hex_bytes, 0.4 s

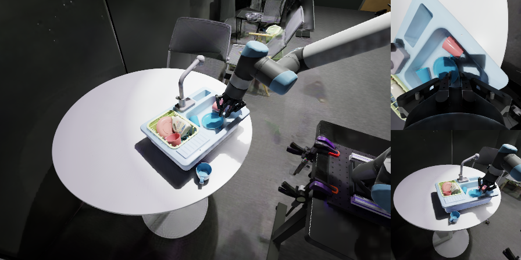R 124 565 607, -25 97 0, 97 25 2, 20. Camera 658, 0 74 67, 100 0 0

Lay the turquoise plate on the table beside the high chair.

7FF8078A4800800800C34
